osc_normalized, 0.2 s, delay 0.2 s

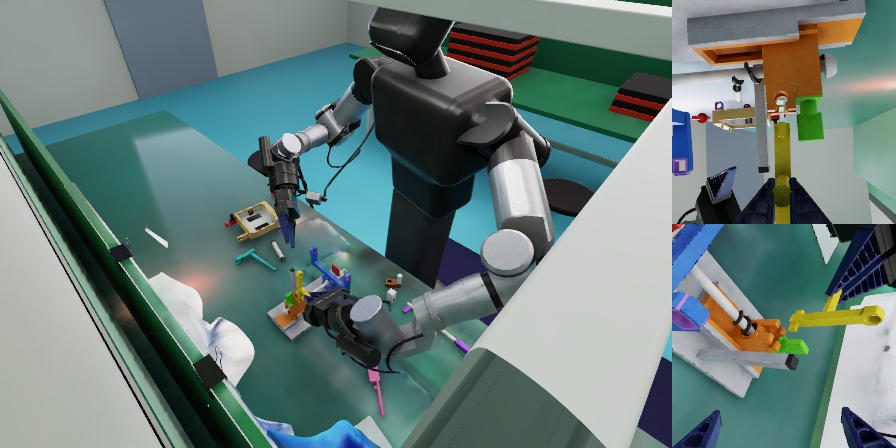R 378 -76 169, 24 81 -53, 37 43 82, 69. L 412 95 138, 13 -83 -54, 99 12 5, 10. Camera 644 618 871, -39 -65 -65, -86 51 0

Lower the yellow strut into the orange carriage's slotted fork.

[0.000, 0.000, 0.000, 0.000, 0.000, 0.000, -0.36, 0.005, -0.025, -0.009, 0.000, 0.010, 0.013, 1.00]
